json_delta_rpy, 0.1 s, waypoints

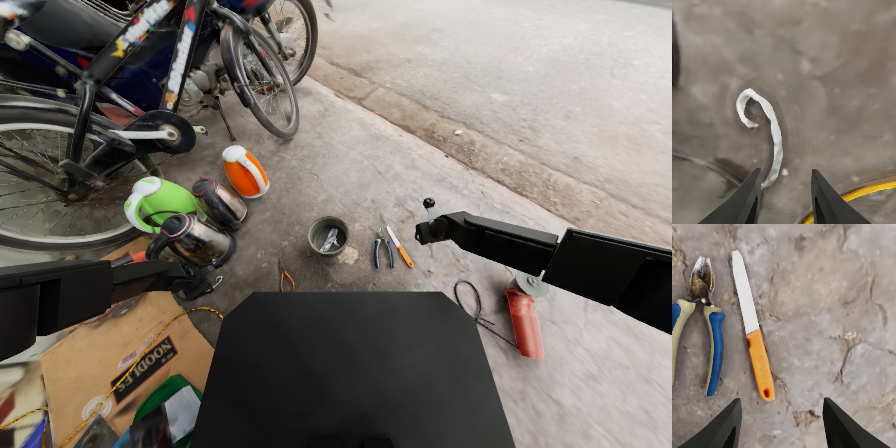R 507 -280 150, 25 4 -97, 19 -98 1, 50. L 351 501 38, 0 -1 -100, -71 -71 1, 30. Base. Camera 217 24 752, 49 1 -87, 0 -100 -1

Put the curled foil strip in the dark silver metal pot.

{"right": {"position": {"x": 0.0, "y": -0.1, "z": 0.0}, "rotation": {"roll": -0.8, "pitch": -0.2, "yaw": 0.5}}, "left": {"position": {"x": 1.8, "y": 3.5, "z": -10.3}, "rotation": {"roll": 0.0, "pitch": -0.1, "yaw": -0.1}, "grip": 0.34}}
